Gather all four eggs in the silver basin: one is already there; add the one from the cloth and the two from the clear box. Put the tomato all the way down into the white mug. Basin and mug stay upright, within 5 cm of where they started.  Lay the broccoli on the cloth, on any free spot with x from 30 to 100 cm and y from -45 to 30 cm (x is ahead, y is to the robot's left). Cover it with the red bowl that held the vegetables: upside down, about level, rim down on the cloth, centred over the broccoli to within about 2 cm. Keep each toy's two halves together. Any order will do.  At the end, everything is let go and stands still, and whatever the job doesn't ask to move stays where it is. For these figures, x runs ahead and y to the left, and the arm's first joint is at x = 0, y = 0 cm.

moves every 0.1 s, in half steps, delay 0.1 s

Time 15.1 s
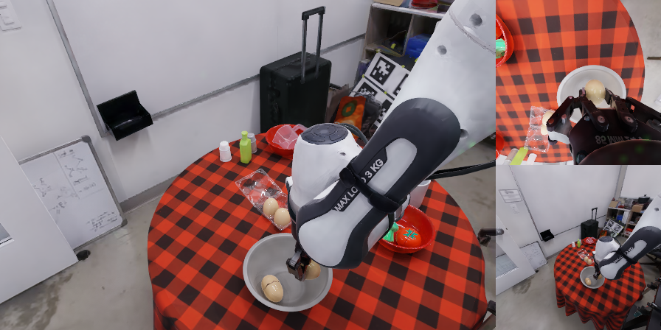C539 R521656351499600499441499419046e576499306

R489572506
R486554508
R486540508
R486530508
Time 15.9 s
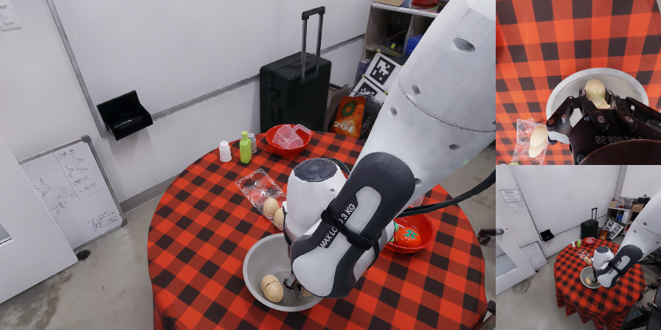C539 R521669351500600500441500419046e569510310

R489520502
R489516504
R489510504
R491504504
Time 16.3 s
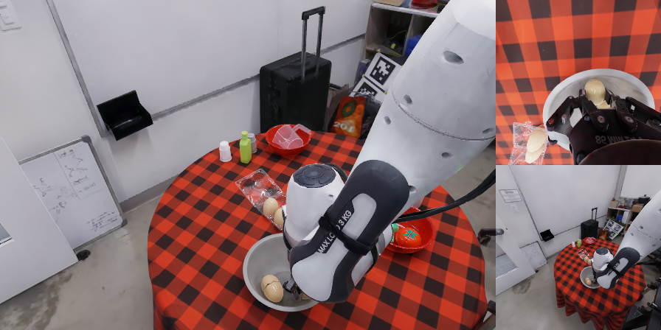C539 R521672351500600500441500419046e569512311

R491500502
R492498501
R494498501
R496498499
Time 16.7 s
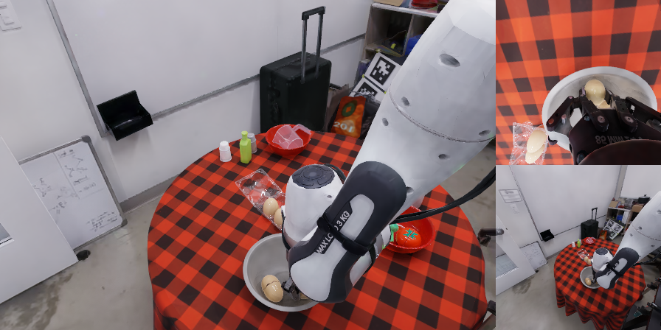C539 R520672352500600500440500420046e568513311

hold
hold
hold
hold
